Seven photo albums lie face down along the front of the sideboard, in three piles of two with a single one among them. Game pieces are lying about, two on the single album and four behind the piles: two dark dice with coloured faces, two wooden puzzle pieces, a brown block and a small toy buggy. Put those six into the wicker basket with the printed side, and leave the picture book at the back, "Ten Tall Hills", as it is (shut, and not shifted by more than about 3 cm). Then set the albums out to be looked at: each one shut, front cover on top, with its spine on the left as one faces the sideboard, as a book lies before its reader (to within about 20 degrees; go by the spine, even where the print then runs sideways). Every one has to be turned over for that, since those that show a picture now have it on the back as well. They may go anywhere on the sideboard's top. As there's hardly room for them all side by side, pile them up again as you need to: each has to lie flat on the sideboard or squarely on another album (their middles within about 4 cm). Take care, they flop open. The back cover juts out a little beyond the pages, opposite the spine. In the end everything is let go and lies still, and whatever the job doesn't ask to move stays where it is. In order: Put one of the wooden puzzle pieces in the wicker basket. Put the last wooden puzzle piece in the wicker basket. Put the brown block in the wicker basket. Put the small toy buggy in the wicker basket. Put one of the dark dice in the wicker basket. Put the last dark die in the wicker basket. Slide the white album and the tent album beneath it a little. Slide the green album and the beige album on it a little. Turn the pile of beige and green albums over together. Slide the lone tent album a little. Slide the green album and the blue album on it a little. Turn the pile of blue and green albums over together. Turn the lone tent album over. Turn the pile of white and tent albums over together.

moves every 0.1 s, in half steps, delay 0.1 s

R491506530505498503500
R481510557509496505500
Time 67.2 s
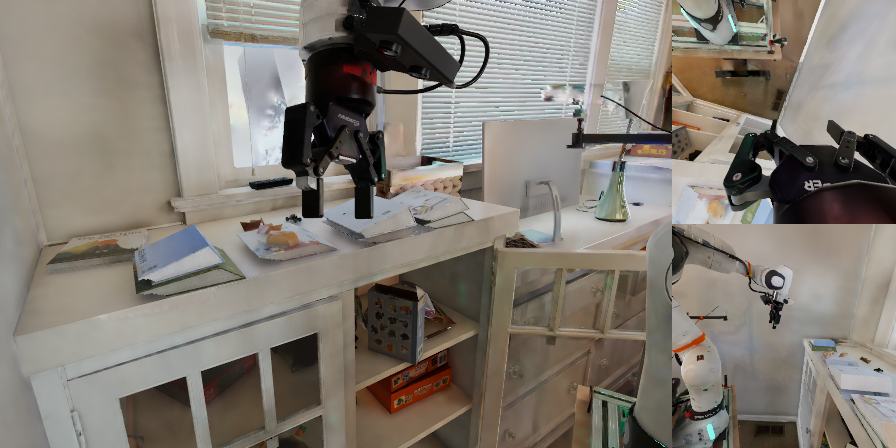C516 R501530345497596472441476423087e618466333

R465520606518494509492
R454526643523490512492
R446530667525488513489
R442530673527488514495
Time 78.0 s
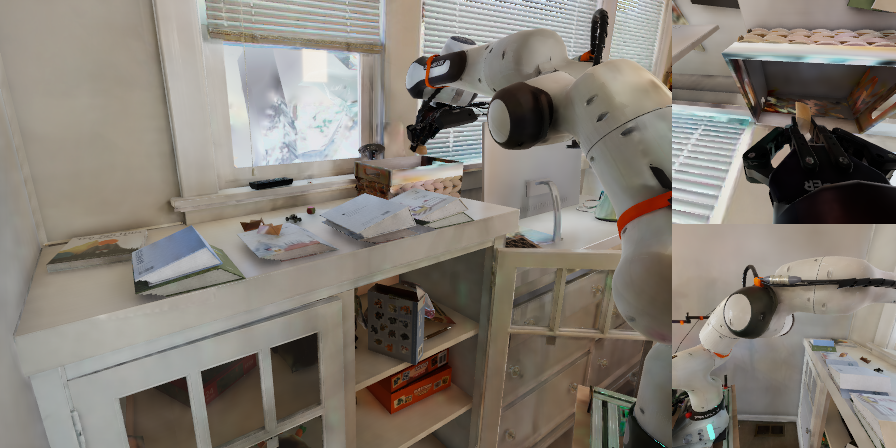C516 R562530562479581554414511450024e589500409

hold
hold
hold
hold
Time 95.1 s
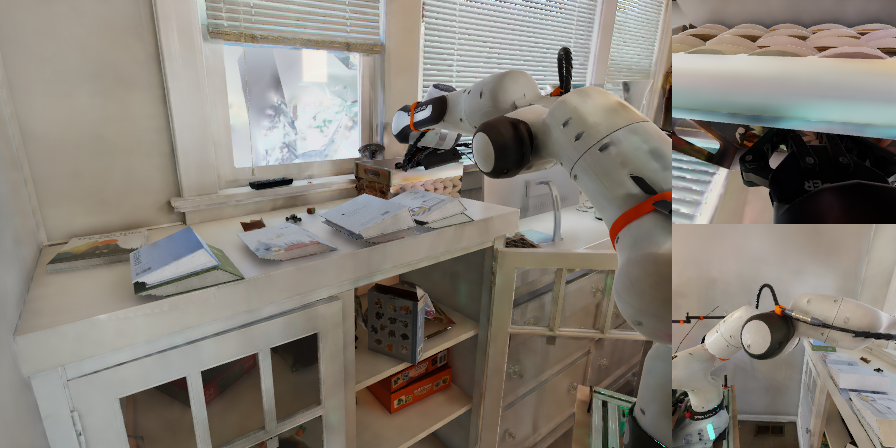C516 R555559567481583552414511450036e585512415

R502392466503500502500
R501362449503498502500
R481368427
R463388411499498502500
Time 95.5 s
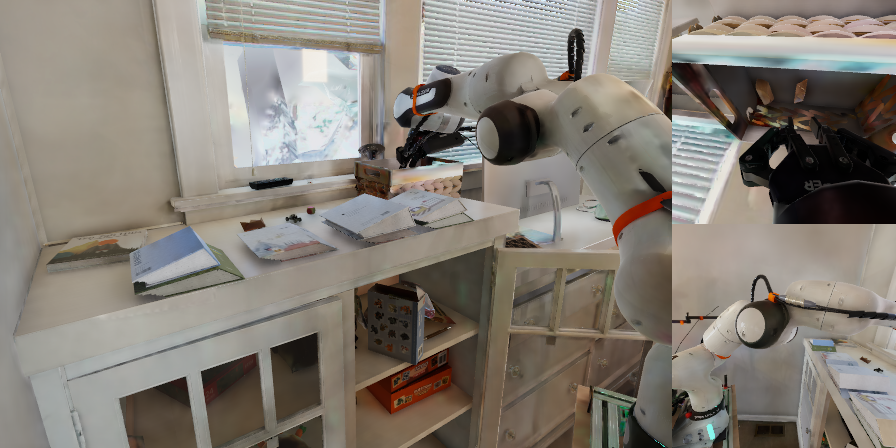C516 R556543565480580556414513451036e585505411

R429432395
R403468383
R379498376
R367512373
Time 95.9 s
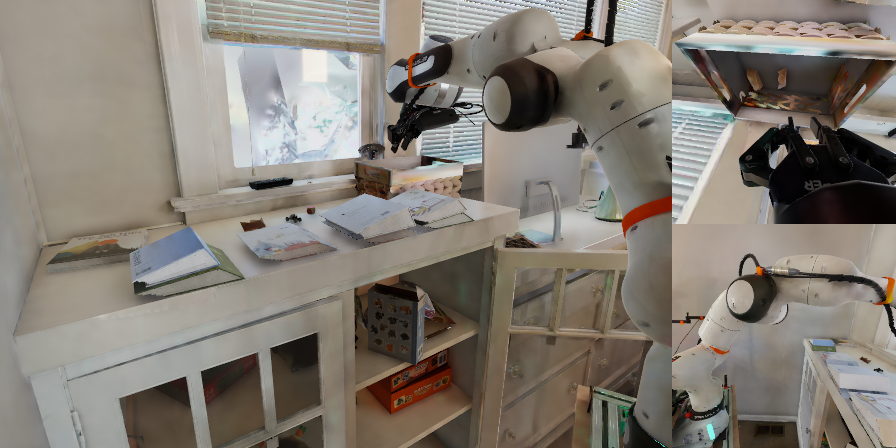C516 R545529553479580556415513450036e583492400

R365520372
R367524373497500501500
R371530378496498502507
R372534383493496503507
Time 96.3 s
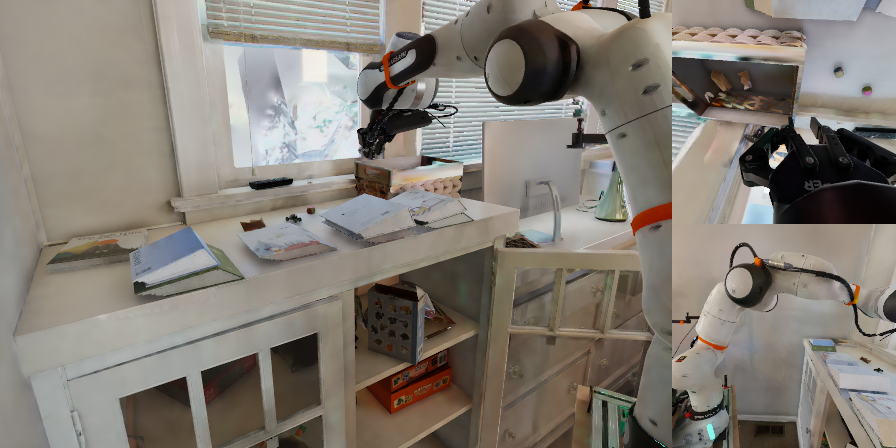C516 R522531535479581555415513449037e577483388

R374540389493492503513
R372544395493490503508
R367548399492488505514
R363550401492488505508
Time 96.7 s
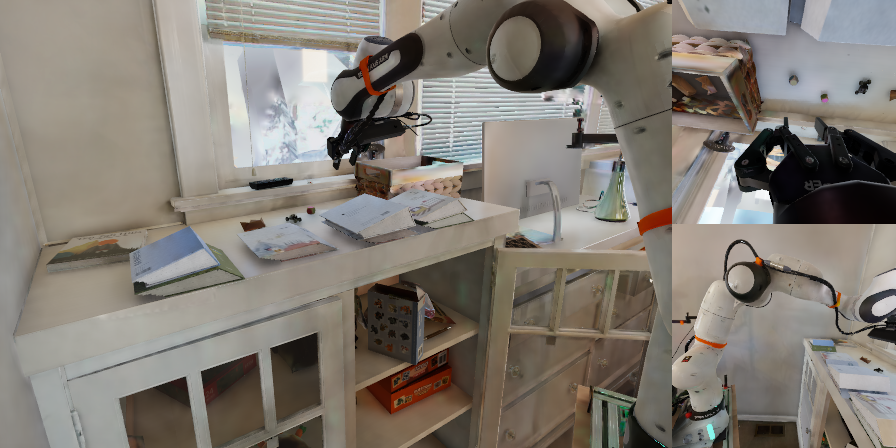C516 R501537518476583550418510444052e574480381

R361550402492488505514
R359550405492488505508
R356552409492486505514
R353554414492486505508
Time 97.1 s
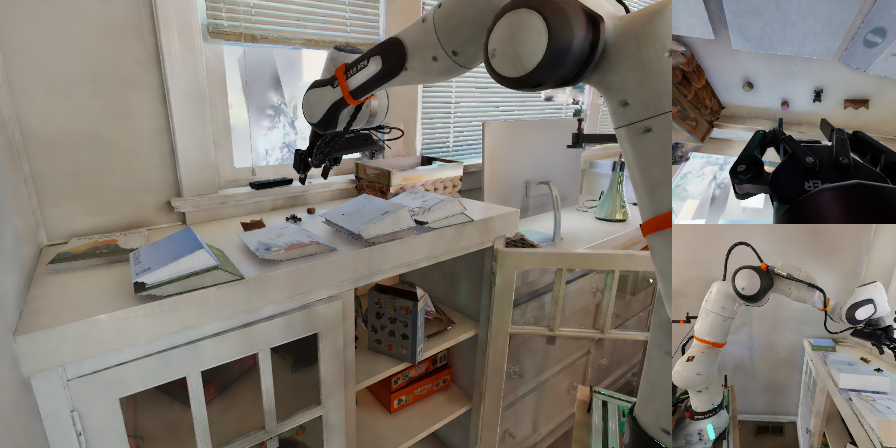C516 R480544501471585544422506438068e569481377

R353556418495488504514
R350556424495488504508
R370544443495492504509
R394534463497494505500
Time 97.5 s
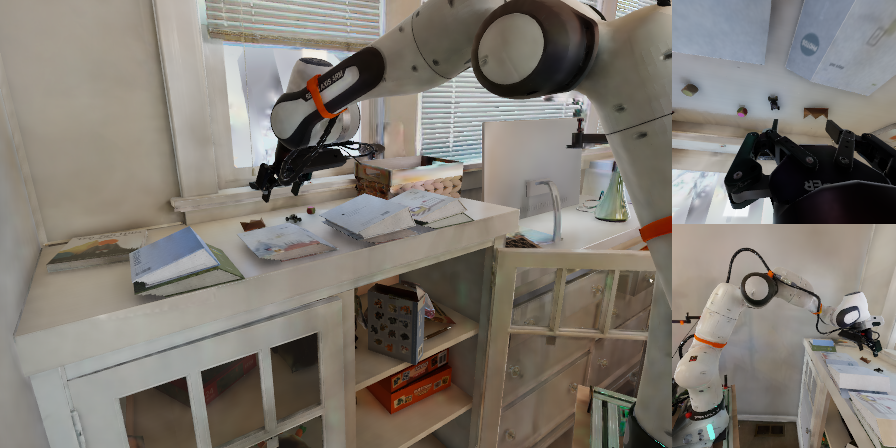C516 R459553484467587537427502431084e564483376

R433520491
R461508509
R477502519
R481498519
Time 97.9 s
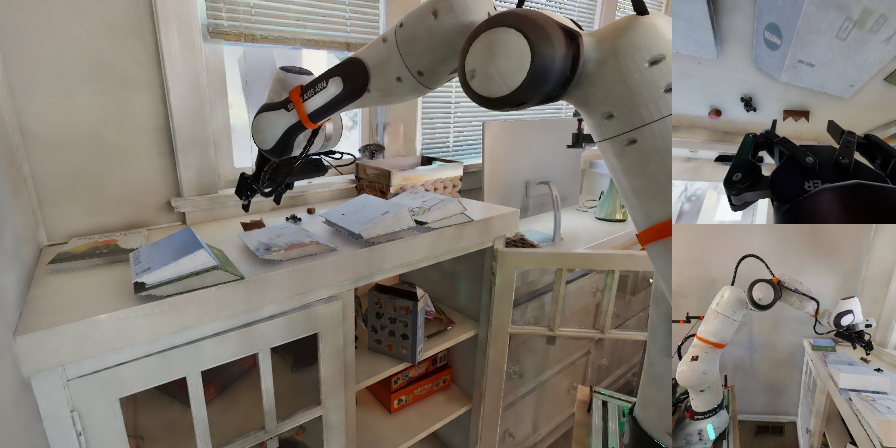C516 R451556479466587535429501430087e559486376

R484500518
R485502517
R486504515
R489504510
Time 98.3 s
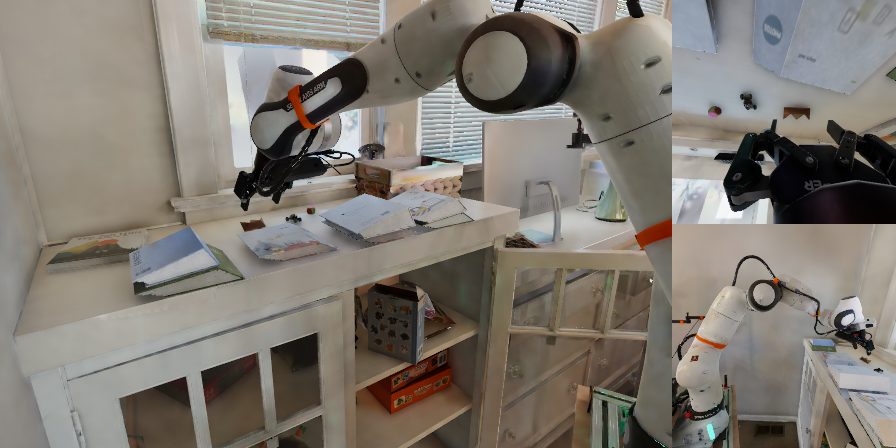C516 R450555481465587536429501430087e559487376

R491502504
R496500500
R498498496
R500498496
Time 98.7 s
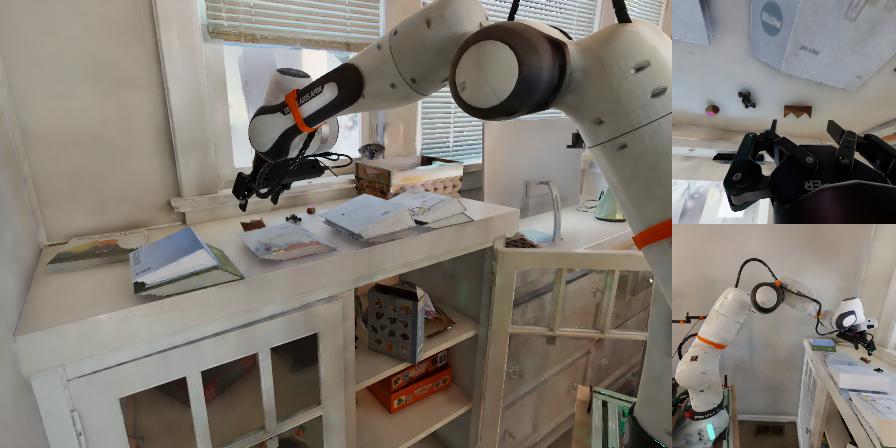C516 R448556482465586536428500430087e558489378

R503498495
R503500495
R503500495
R505500496
R505500496
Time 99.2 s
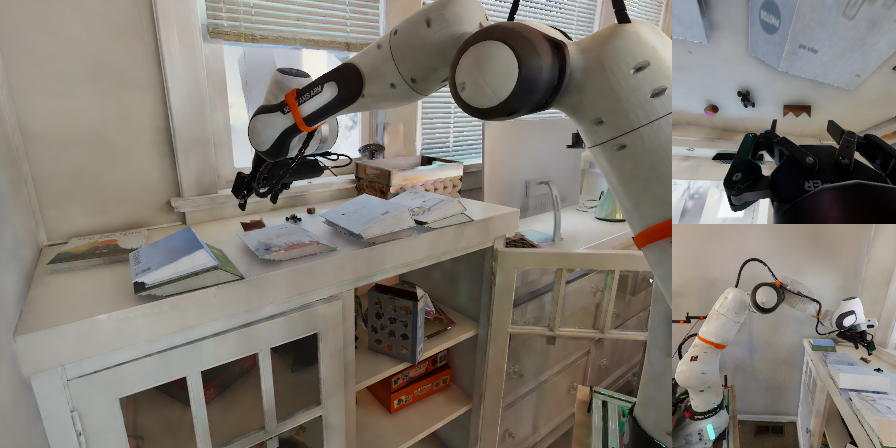C516 R448556482465586536428500430087e558489378

R505500496
R505500496
R498516503
R491532511499502497500
R479554522501504498500
R468572532500506500500
R463570536502506501500
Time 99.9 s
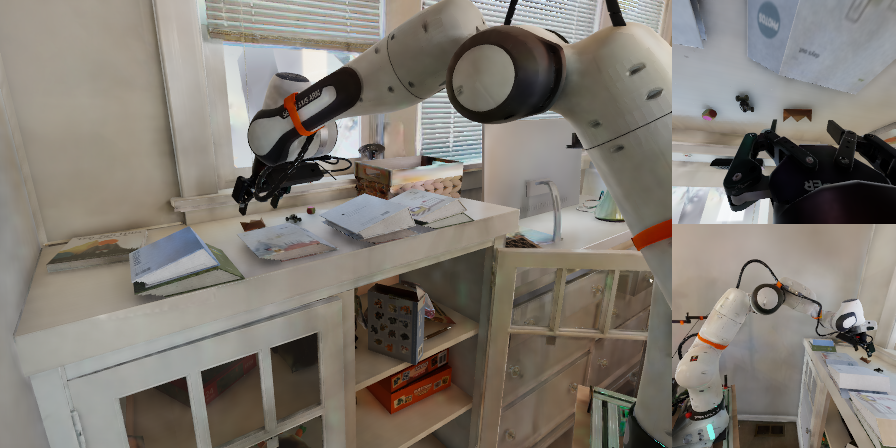C516 R448560482466587535428500431087e556490378

R461560540503504502500
R467536534505504503500
R473514528507502504500
R477500521506502506500
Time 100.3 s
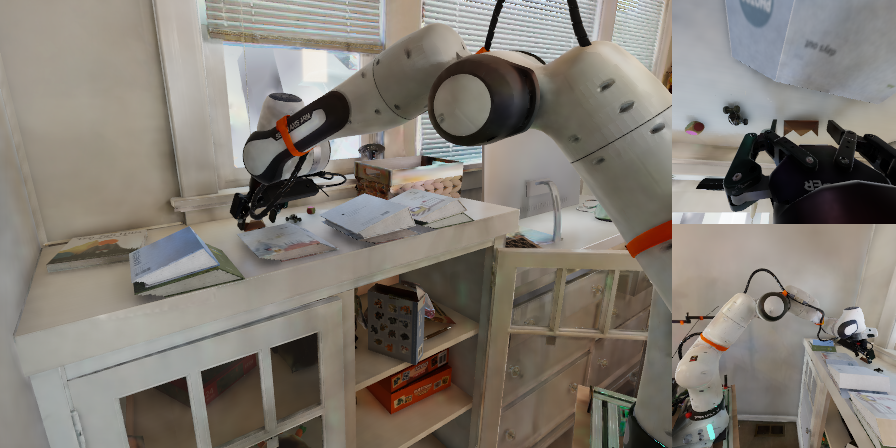C516 R445569485468588535427500432087e553496382

R482494517506502506500
R484496514504502505460
R485498512505502503460
R488502512503500502460
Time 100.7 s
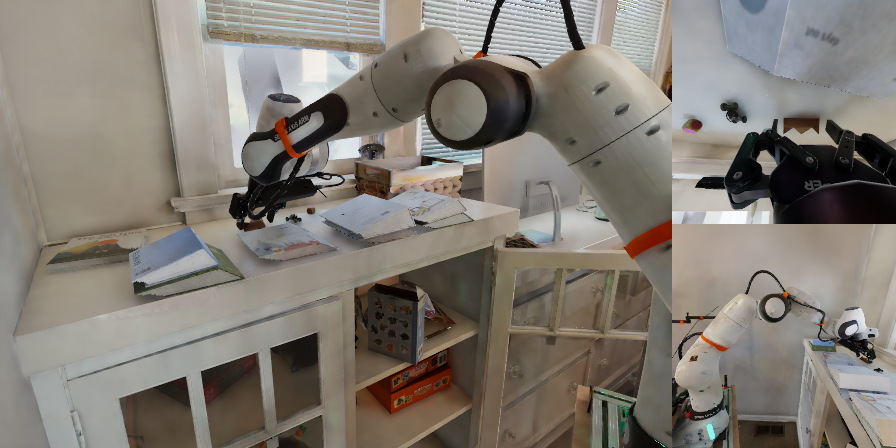C516 R444569486467588535426500432079e552497382

R492504509503500502460
R496502507502500501460
R501502503500500500460
R502502501500500500460
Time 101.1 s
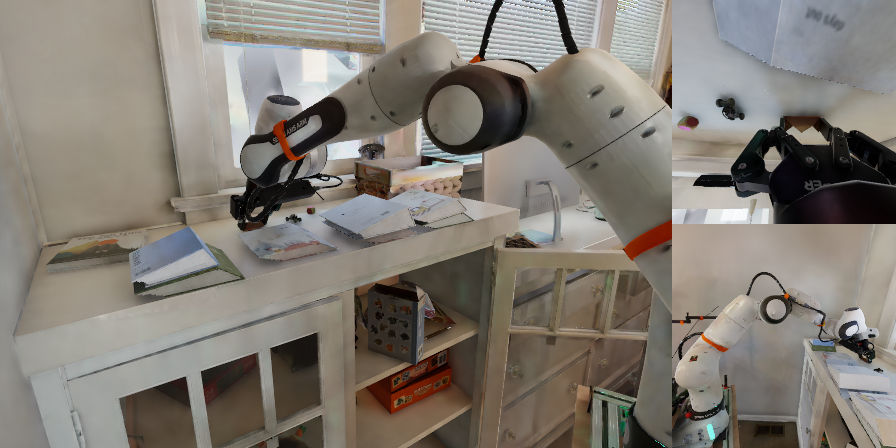C516 R443569487466586537426500432063e551498383

R503502499500500500460
R503502499
R503502499
R504502498
R504502498
R508470491
R512436484
R533394485
R553360486499502497490
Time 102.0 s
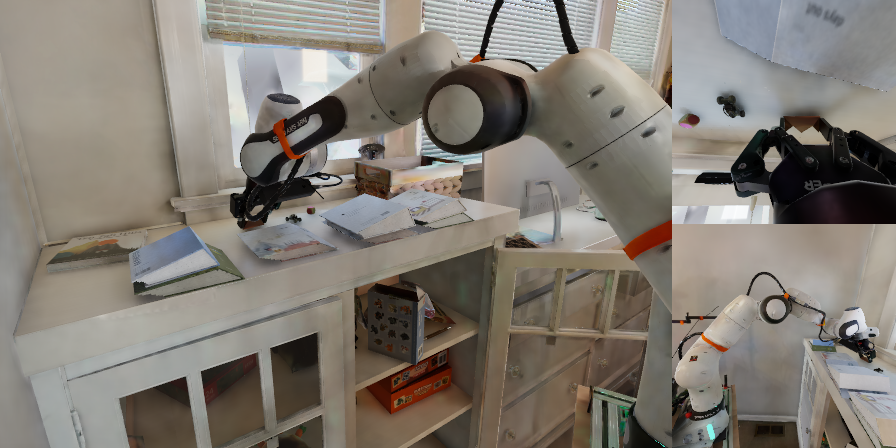C516 R442566488465586537426499432063e552497382

R596366508498506496490
R631384532497506493490
R662416558497508493490
R679440571495506492490
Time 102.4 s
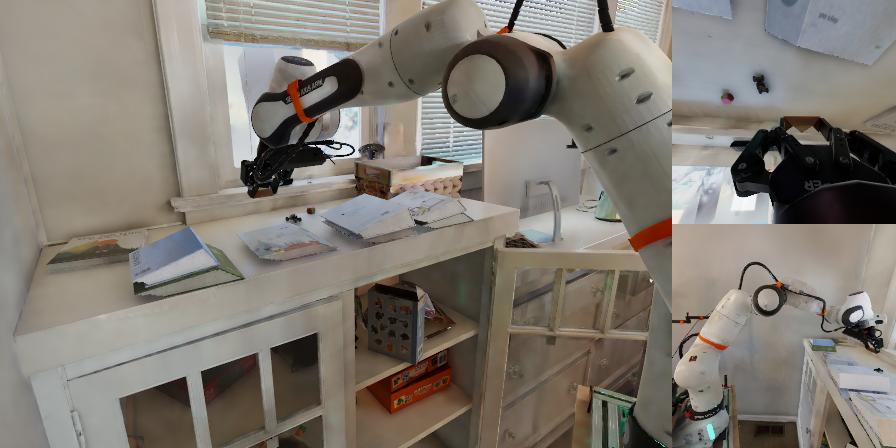C516 R453547493465585540423499436063e558490381

R685452574494506494490
R679454571494504494490
R674452568495504497490
R669450565495504497490
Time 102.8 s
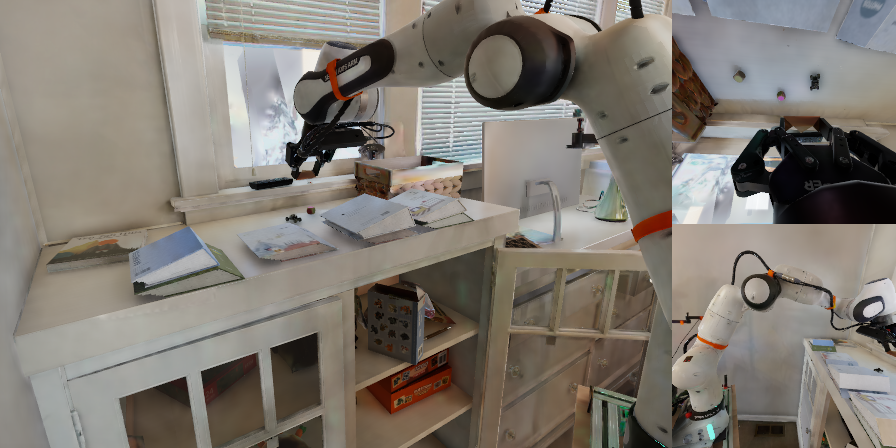C516 R480540510470585543419500442063e568485383

R667450565495504497490
R663450568495502497490
R659454574498502496490
R655458584503500495490
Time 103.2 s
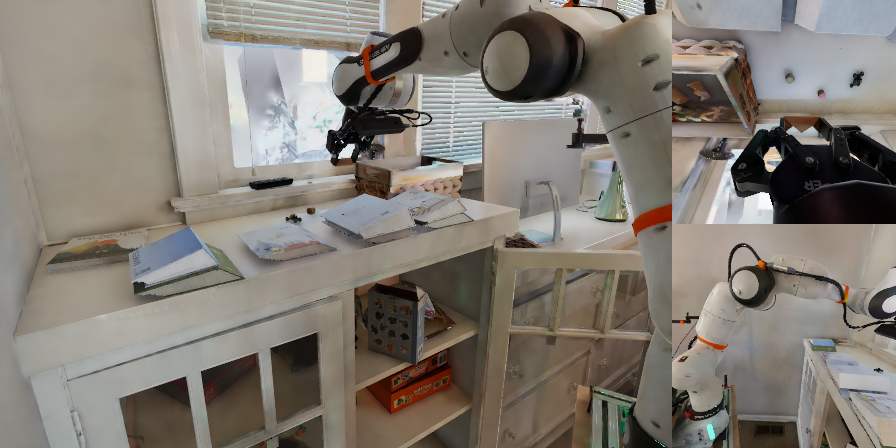C516 R506534524472586544415500447063e575484387

R650470593507500493490
R646482602510498492490
R633498608512498491490
R624508612512496491490
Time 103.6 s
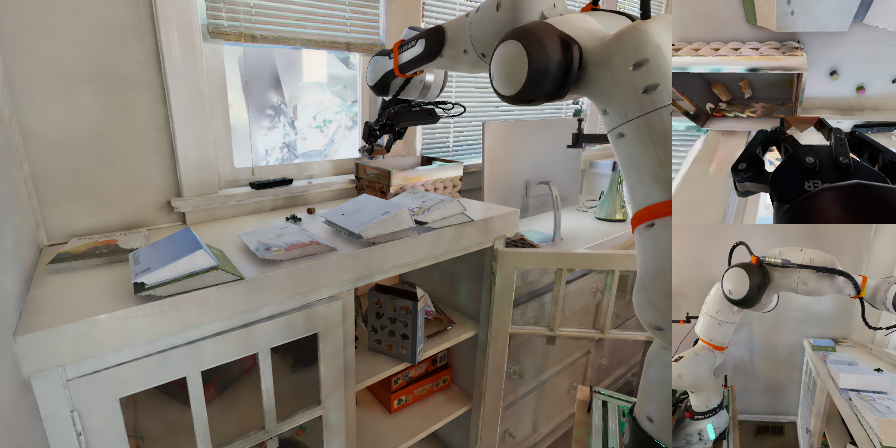C516 R532530539476584548413504450063e581485392

R589532600510496495490
R556548591507494497490
R506578570502492501490
R467598553495492504490
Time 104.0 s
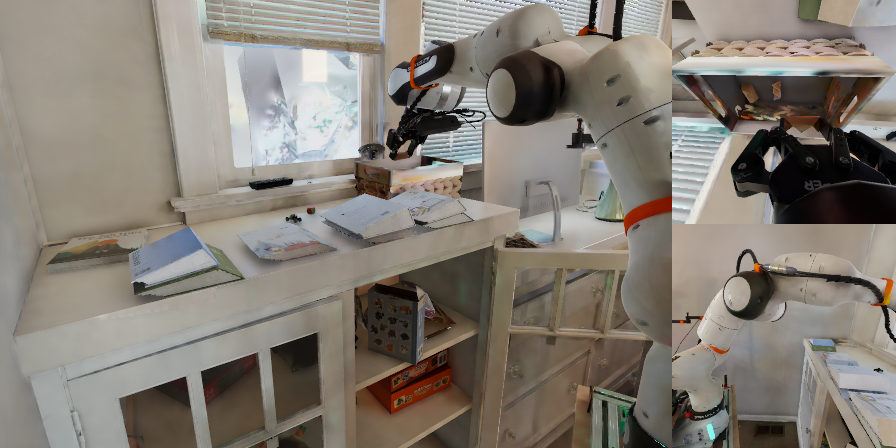C516 R548536552479583551413507452063e584492401

R451608538493492503490
R450606528493492503490
R463580522496492502490
R478556517497494501490
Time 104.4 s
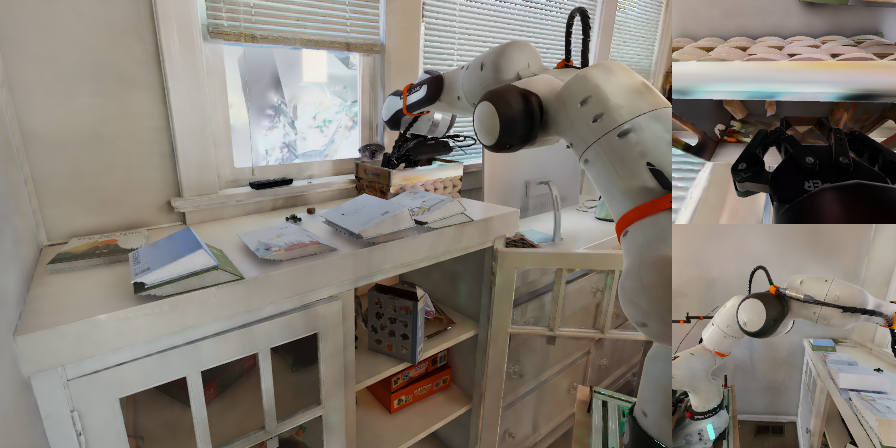C516 R544555556477586546413503450063e582502408

R489520514
R492496509
R491484506503494502490
R491482504503494502490
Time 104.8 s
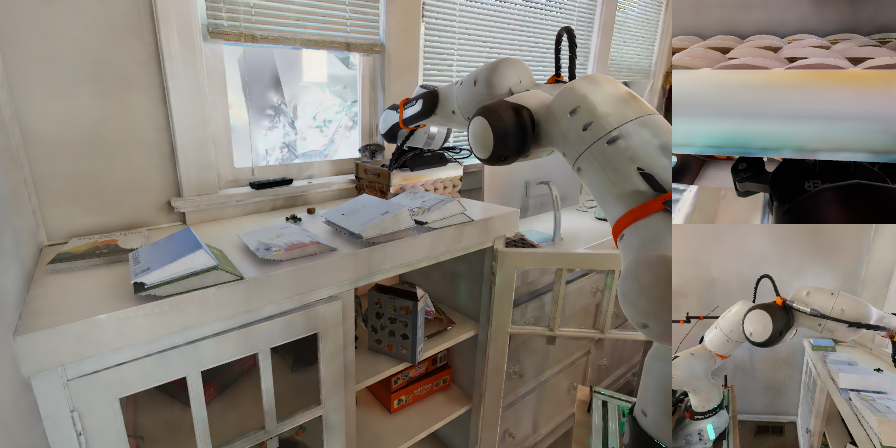C516 R543562558477586545414503450063e582507411

R490484501
R490486501
R493488500
R496492500
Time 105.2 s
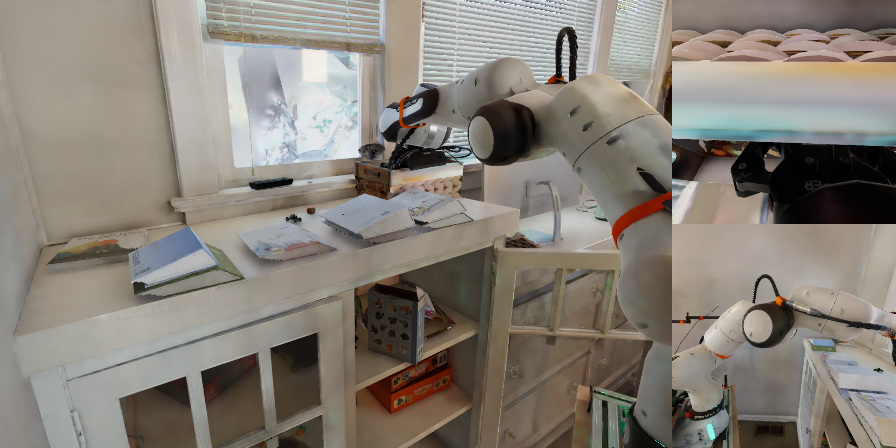C516 R542561558476586545414503449063e582507411

R498496499
hold
R501500498498500499516
R501500498498500499516
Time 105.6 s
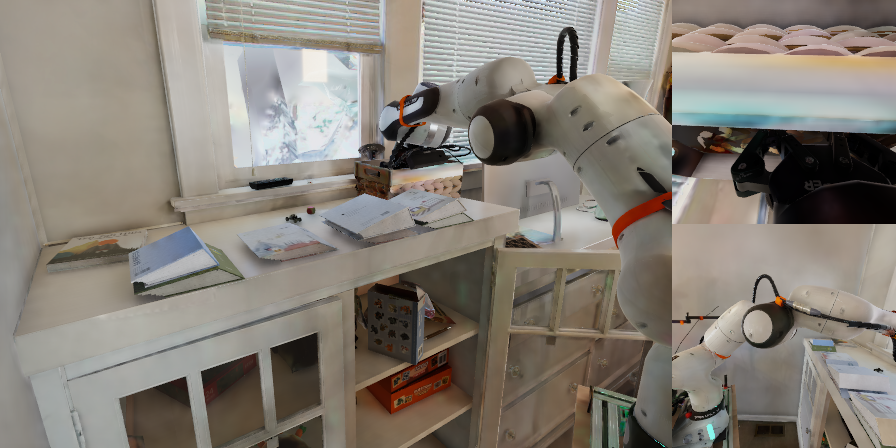C516 R541560558475585546415503448063e582507411

R501500498498500499516
R501502498498500499511
R502502497
R502502497
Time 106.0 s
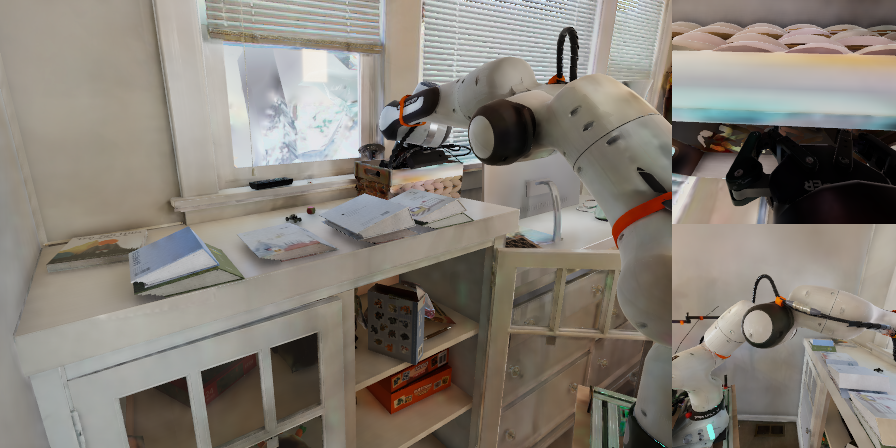C516 R541559559475585546415503448079e582507411

R502502497
hold
hold
hold
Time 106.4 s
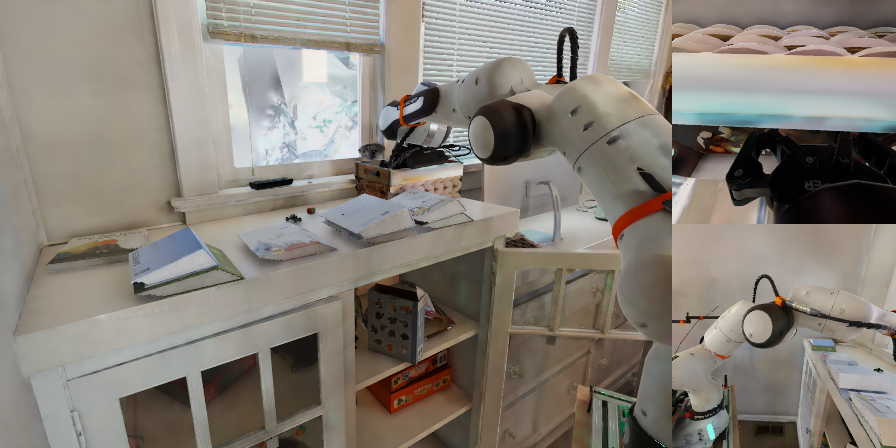C516 R541560558475586545415503447079e582507411

hold
hold
R509470496503502499500
R518440494507502497500
R530396486512502496500
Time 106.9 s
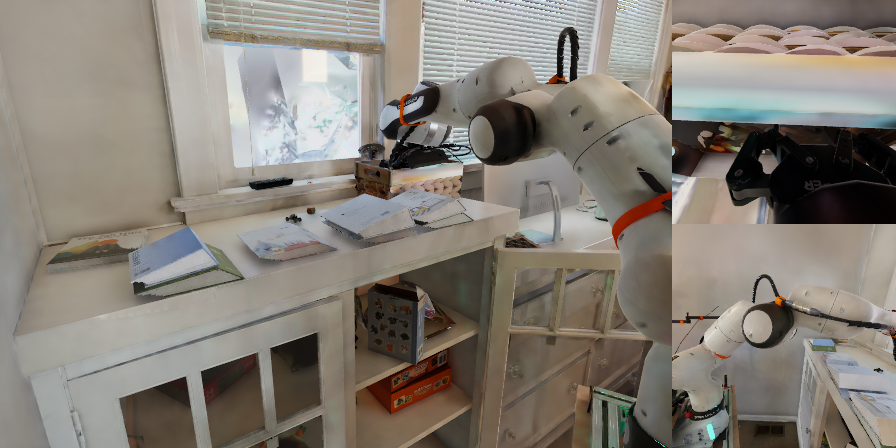C516 R542558558475585546415503447079e582506411

R538362476515504495500
R524360458514504492500
R506376438511504493500
R467418413506504494500
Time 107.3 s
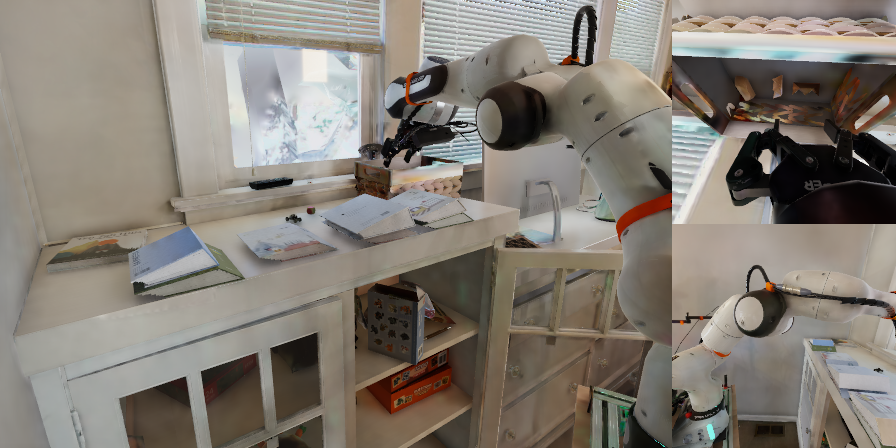C516 R545539558477582553415509448079e583499406

R435450399502504497500
R404484384
R388504377
R381522373498502499500
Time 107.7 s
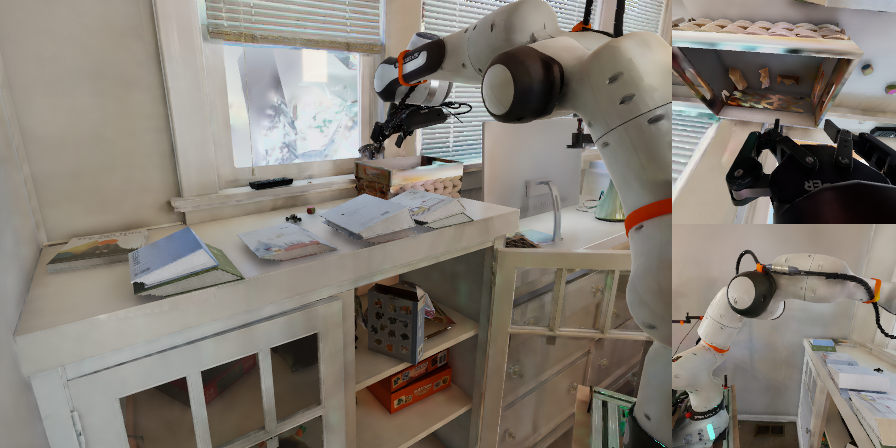C516 R534529546478581554416512448079e581489396

R380530371496500500500
R385540375494496499492
R388546381491492499492
R389556387487488499488
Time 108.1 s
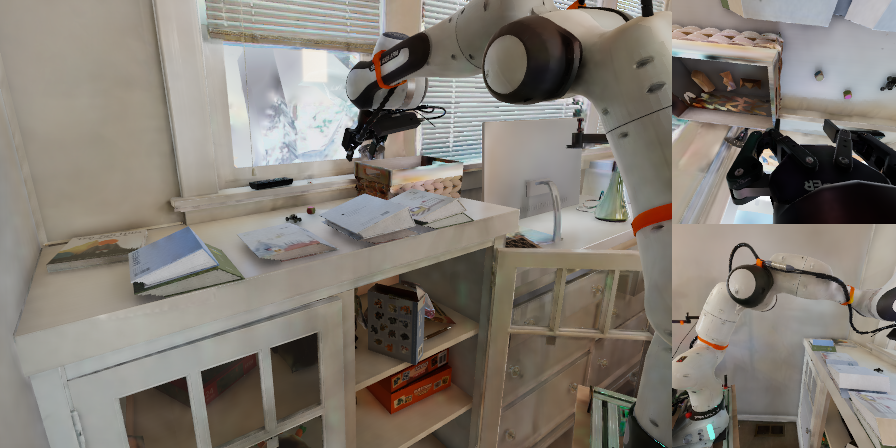C516 R513533529477584550418511444074e576484387

R389562391485484498494
R386566392480482497489
R383568392479480496493
R381568396479480496489
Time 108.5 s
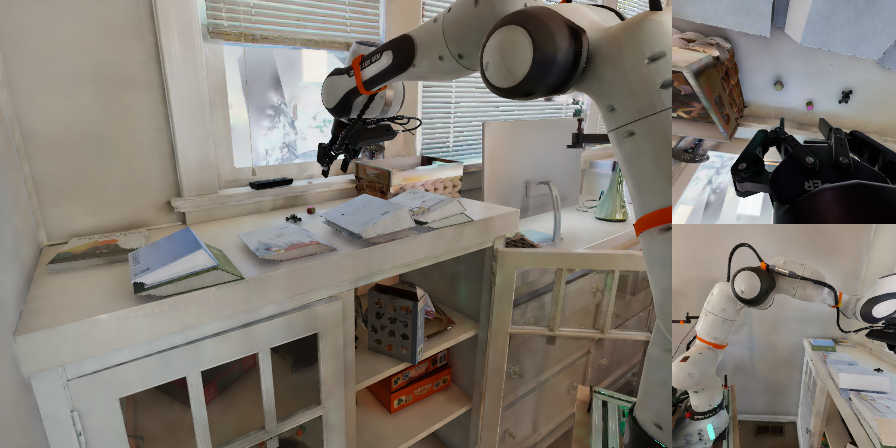C516 R494542513474588540424507435060e572483384

R377570403479480496494
R396558424483484497493
R415544447487488499500
R448526475493494500500
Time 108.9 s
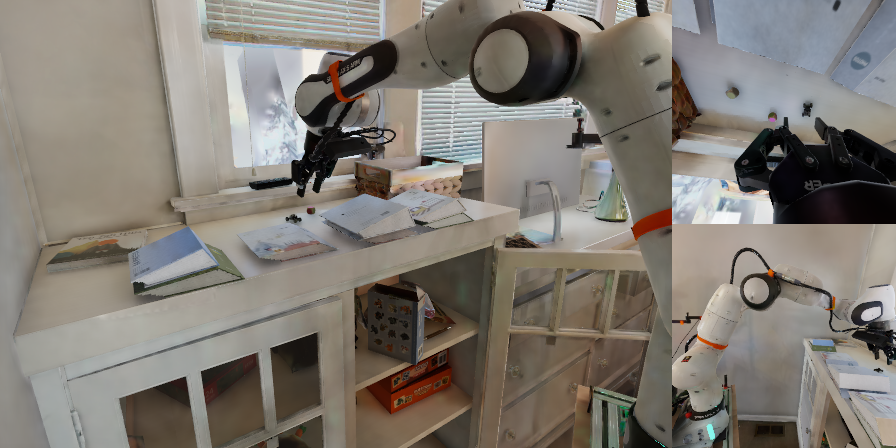C516 R478552498473592528432502427050e568485383

R472512492
R487504499
R491500499
R491500499
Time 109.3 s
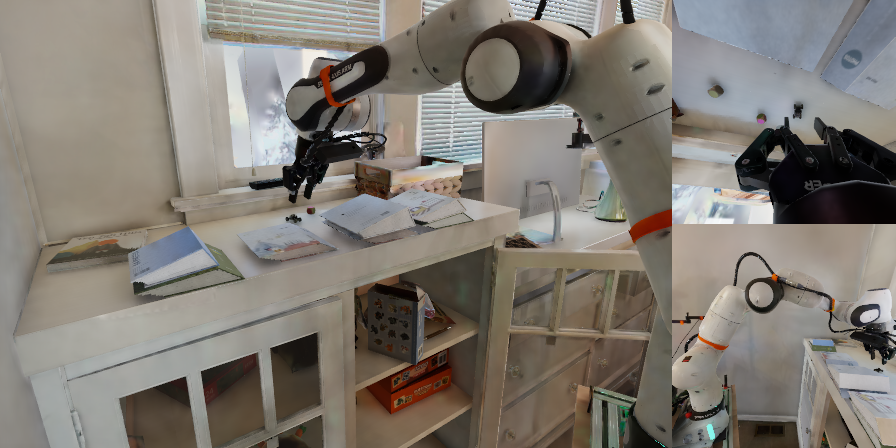C516 R473554496473593525434501425049e565487384

R494502499
R496504500
R497504501
hold
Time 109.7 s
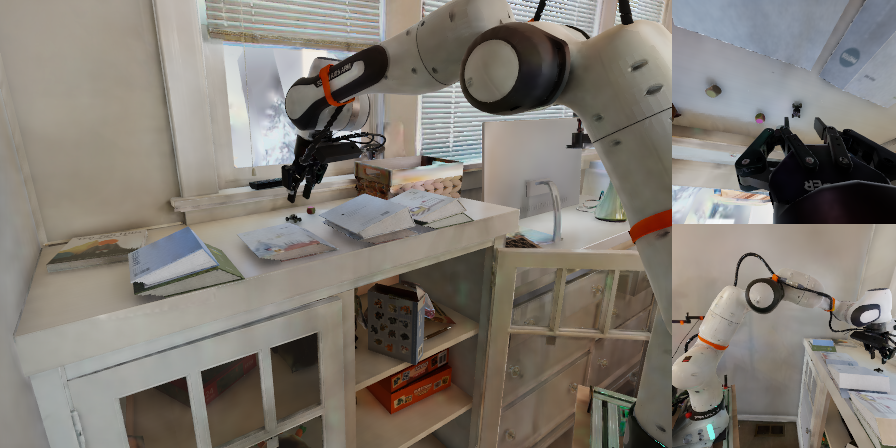C516 R473554496472593525434500425049e565488384

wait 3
R494516506
R489532510
R478556520
R472574527
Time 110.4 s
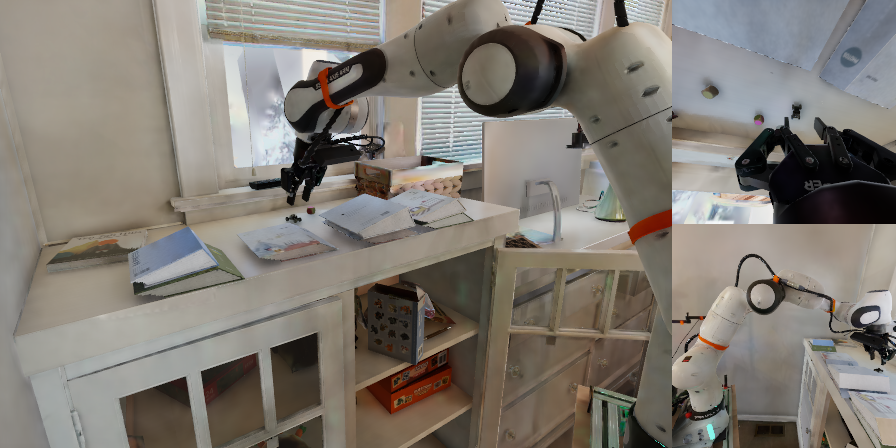C516 R472557496473593524434500425049e564489385

R469570530
R472562530
R478536524
R485512517
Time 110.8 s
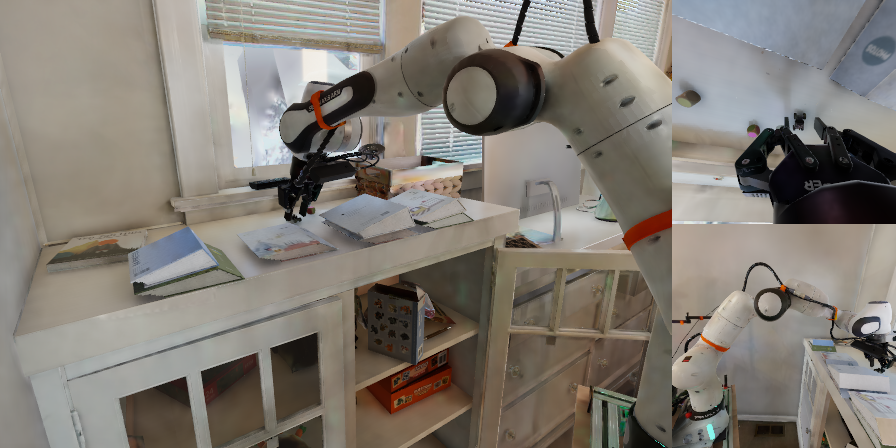C516 R469567498474594523433500425049e561494389

R490498513
R494492510
R495494509502500504460
R496496507502500504460
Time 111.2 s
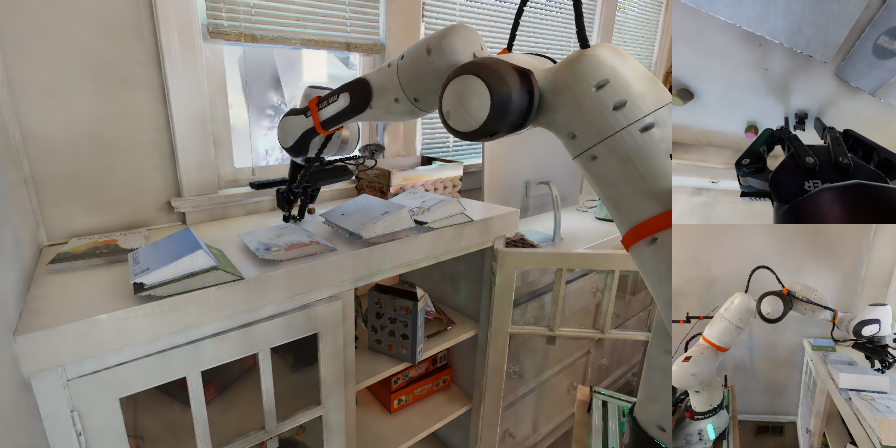C516 R468568499473593524434500425047e560496389

R499498506502500504460
R500500504501500503463
R501502503502500501473
R502504501500498500480
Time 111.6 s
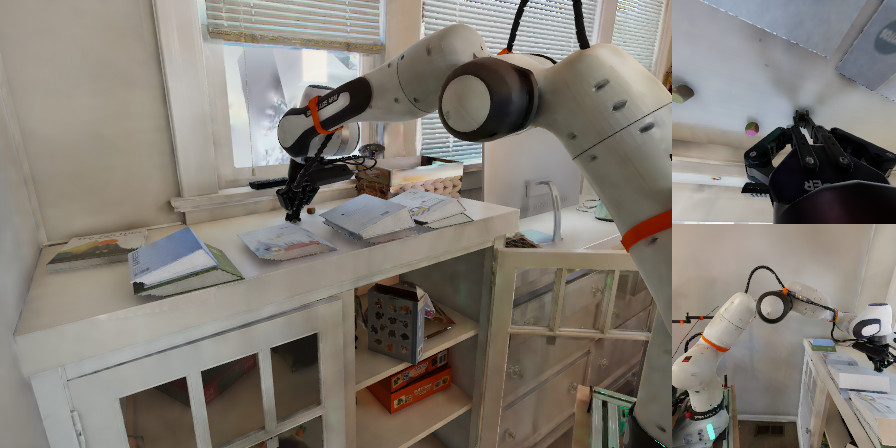C516 R468568500472593525433500426019e560496390

R501504498500498500480
R502504497500498500480
R502504497
R502504497
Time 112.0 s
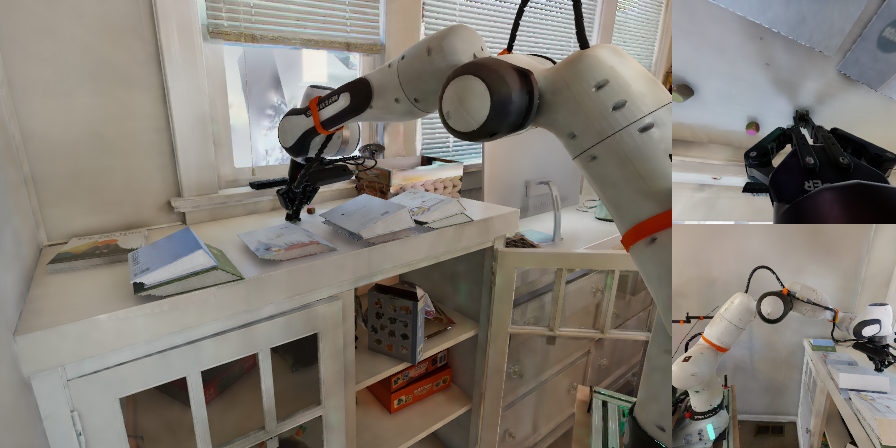C516 R467568500472593525433500425019e560496390

R502504497
R503504495
R509470489
R513436482
R534392483500502500490
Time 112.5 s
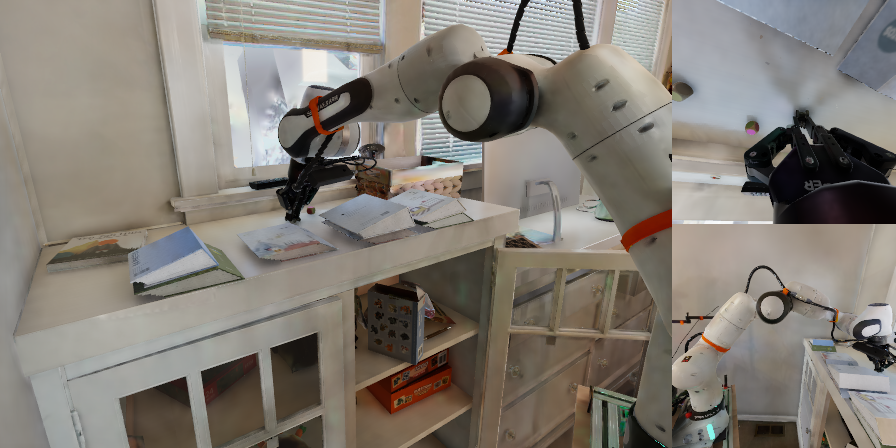C516 R467567501471592525434500425019e560495390

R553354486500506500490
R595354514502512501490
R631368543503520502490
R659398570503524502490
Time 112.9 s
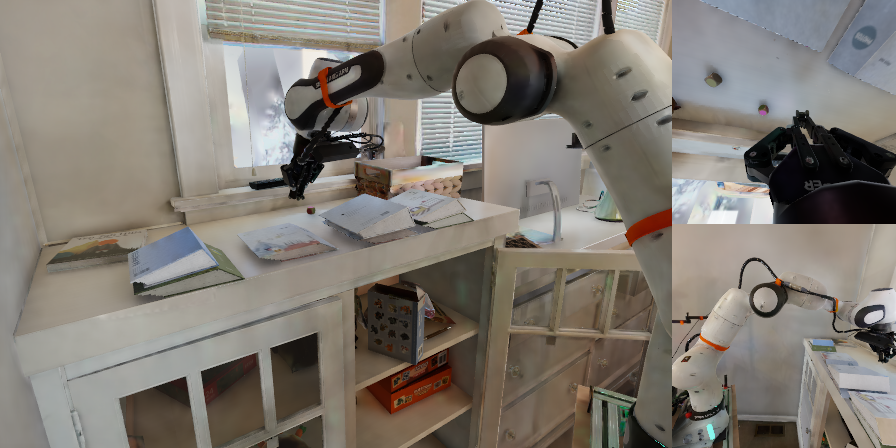C516 R473550502469591528432500427015e565490387

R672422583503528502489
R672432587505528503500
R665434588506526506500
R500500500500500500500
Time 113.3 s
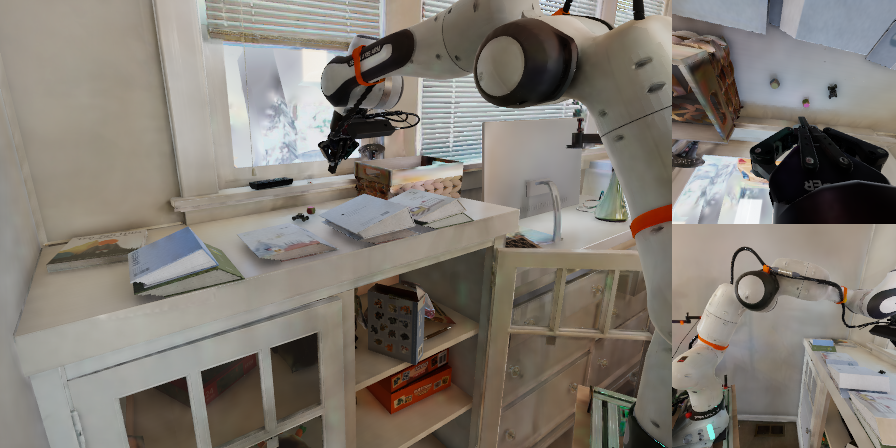C516 R498538518472589536422501437000e573485387

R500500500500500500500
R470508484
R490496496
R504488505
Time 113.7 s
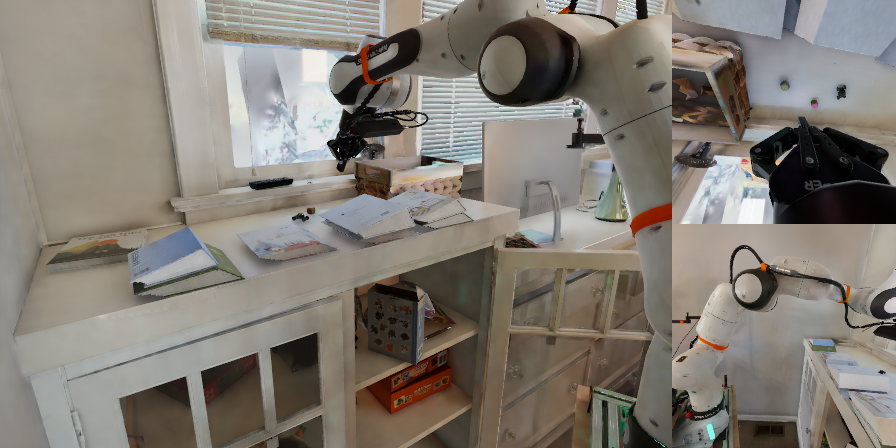C516 R501538519472589536422501437000e574485388

R506486506
R506486506
R489498491500494500514
R471512475498484499509
R440534444496466495524
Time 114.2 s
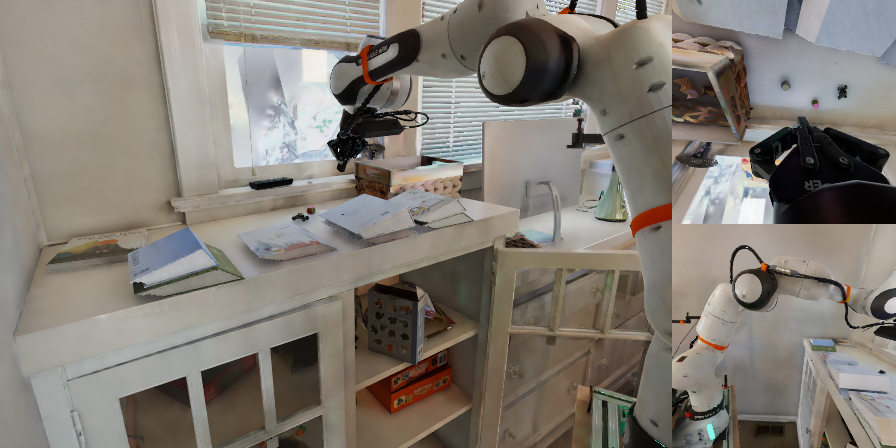C516 R501538519472589536423502436006e574485388

R416556420493452493515
R404568405491446492530
R403570402489442491521
R425558420490452494523
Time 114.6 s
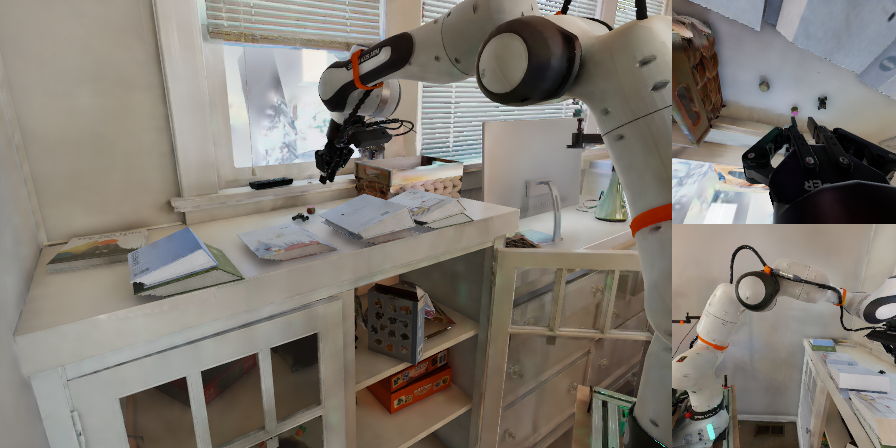C516 R489546509468591527439502421029e572485387

R445542440491462495517
R473522464495478497508
R487508480497486498500
R496500488497492498500
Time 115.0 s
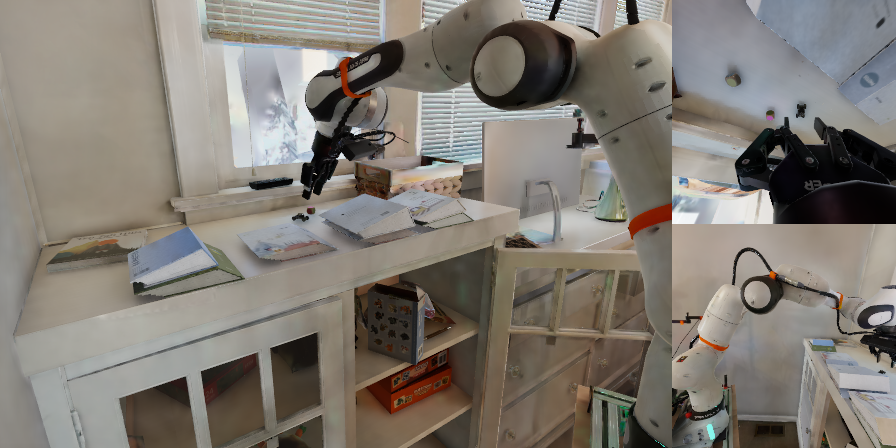C516 R481553501466592520453501412049e570487388

R497498489496494500500
R497498489496496500500
R497498489
R498496492
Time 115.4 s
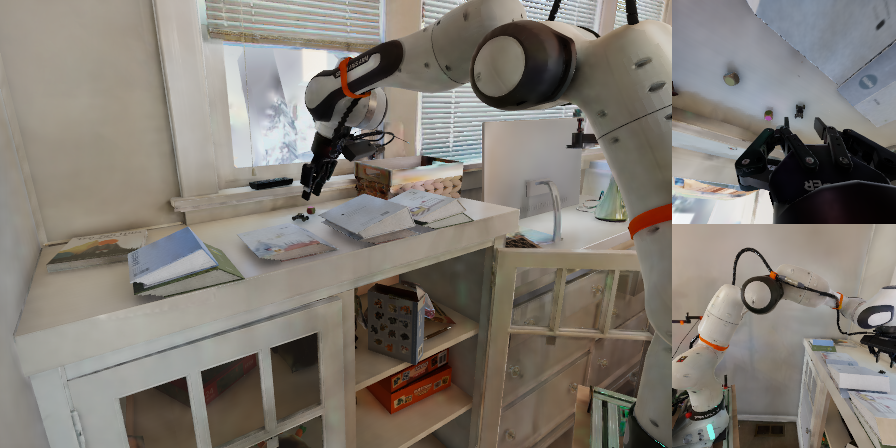C516 R480553500466592519455501411049e570487388

R499494494
R498494499
R498496499
hold
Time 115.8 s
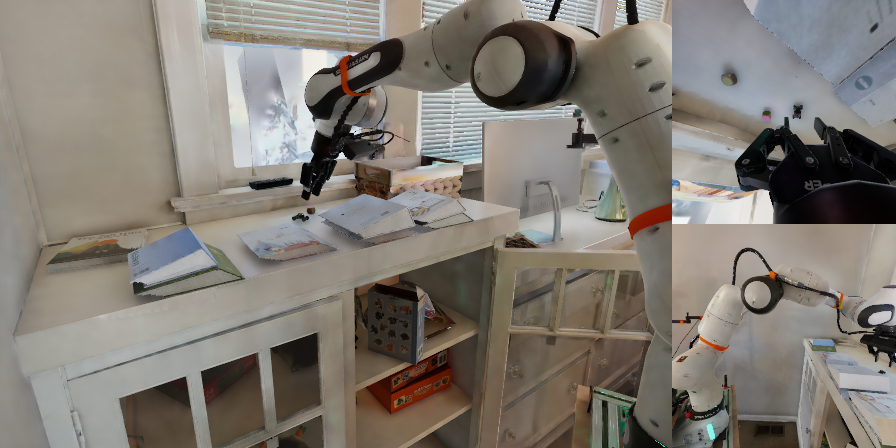C516 R480553499466592517455500410049e570487388

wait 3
R493520503
R485540505
R473568509498498499500
R463588515
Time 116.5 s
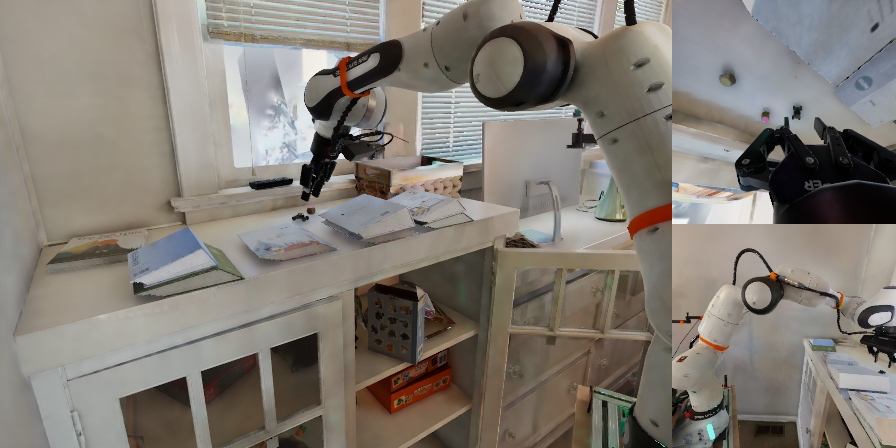C516 R480555499466593516456499410049e570488389

R461584521
R464570525
R472542523
R481518519506500501500
